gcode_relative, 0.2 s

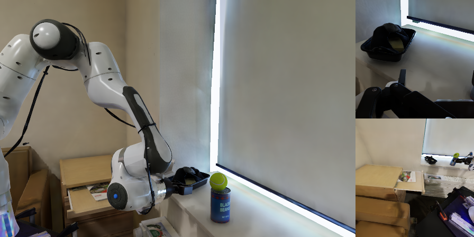R 429 -431 168, 97 -6 -25, -6 -100 3, 90. Camera -381 -818 529, 89 44 -12, 44 -90 1

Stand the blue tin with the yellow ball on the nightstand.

G91 G1 X-23.0 Y-27.5 Z-12.1 A0.4 B0.1 C-5.4 S90.0
